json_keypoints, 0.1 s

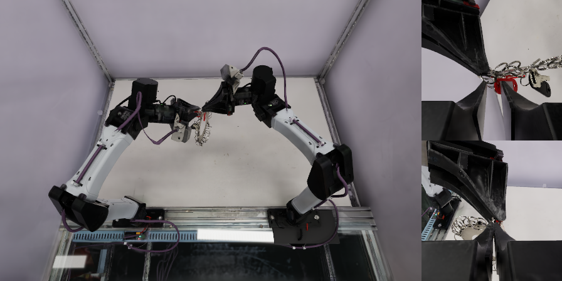R 287 33 347, -12 99 -2, 99 12 -1, 2. L 280 66 334, 18 -91 -38, -50 25 -83, 19. Camera -178 8 951, 49 1 -87, 0 -100 -1
{"right": {"points": [302.1, -86.2, 349.3, 276.6, 31.5, 347.6, 298.0, 34.2, 347.3]}, "left": {"points": [258.7, 174.5, 380.4, 270.1, 70.6, 318.3, 289.5, 60.8, 350.5]}}

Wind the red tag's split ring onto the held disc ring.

{"right": {"points": [301.0, -86.6, 348.6, 276.4, 31.3, 346.8, 296.3, 33.7, 346.4]}, "left": {"points": [258.9, 174.8, 382.1, 266.5, 72.7, 313.9, 293.4, 59.1, 358.6]}}
